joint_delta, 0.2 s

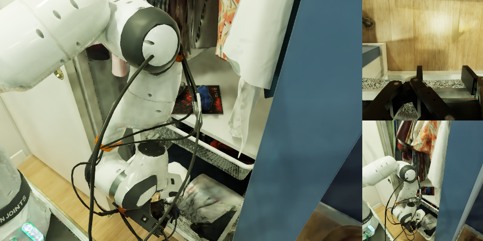R joints -12 71 -7 -133 -16 200 -1, 287 -103 -276, -8 0 -100, -4 100 0, 56. Camera -28 -469 653, 56 44 -70, 62 -78 0

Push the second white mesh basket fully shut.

R492527511545499587501499
